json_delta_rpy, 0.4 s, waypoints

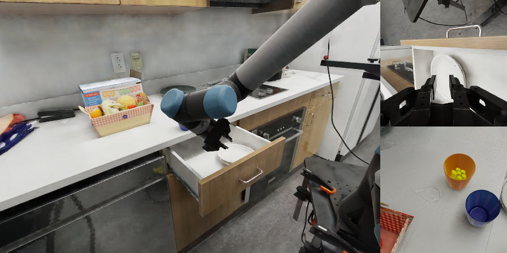R 432 -10 214, -22 -67 -71, 18 69 -70, 21. Camera 148 513 583, 58 -67 -45, -77 -63 -5

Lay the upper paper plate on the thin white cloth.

{"arm": {"position": {"x": 57.6, "y": -16.3, "z": 3.6}, "rotation": {"roll": 2.1, "pitch": -2.4, "yaw": -3.5}}}
